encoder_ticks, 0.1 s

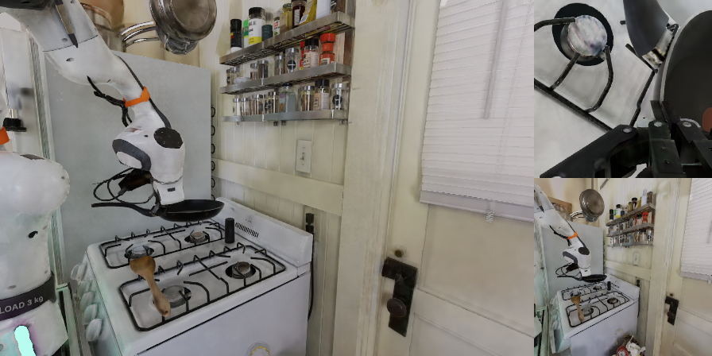R joints 35 -14 -10 -161 79 152 6, 363 239 182, 16 63 -76, 74 43 51, 3. Camera 76 -645 464, 63 75 -17, 77 -64 3
2450,1885,1936,220,2950,3774,2112,3

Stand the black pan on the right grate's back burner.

2340,1884,1822,264,2714,3582,2066,0
